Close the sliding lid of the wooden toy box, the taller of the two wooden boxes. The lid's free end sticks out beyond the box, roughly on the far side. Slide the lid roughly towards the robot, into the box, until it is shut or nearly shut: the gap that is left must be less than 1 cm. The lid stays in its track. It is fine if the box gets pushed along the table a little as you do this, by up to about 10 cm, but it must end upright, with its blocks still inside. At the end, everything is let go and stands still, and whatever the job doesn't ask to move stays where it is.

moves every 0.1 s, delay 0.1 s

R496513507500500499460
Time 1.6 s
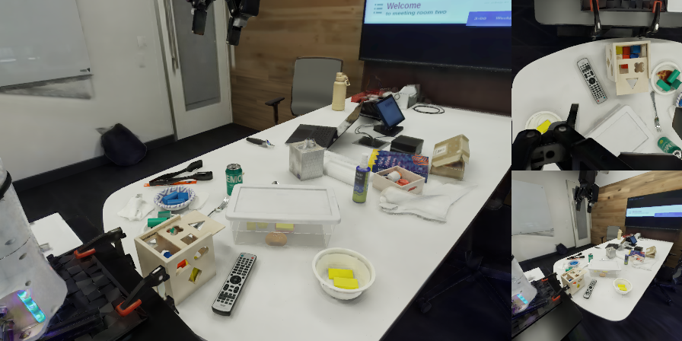C526 R481511389477597496432487572088e390449339

R493525515500499498460
R493525514500499498460
R489531518501500498460
R488534521501500497460
R486538523502500497460
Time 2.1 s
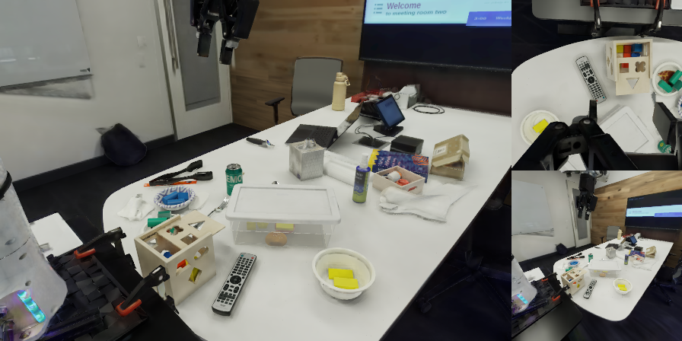C526 R480519393478598495430488570047e390449339

R483541525502500496460
R482542525502501496463
R481542525502501496473
R481542525503501496482
R481541524503501496492
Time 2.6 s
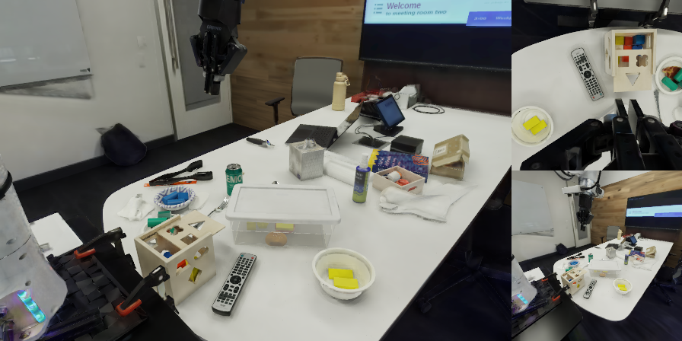C526 R476537403483598495428491569001e390449340

R482541524503501496500
R483541524502501497500
R484542524502501497500
R486543525502501497500
R487544525502501497500
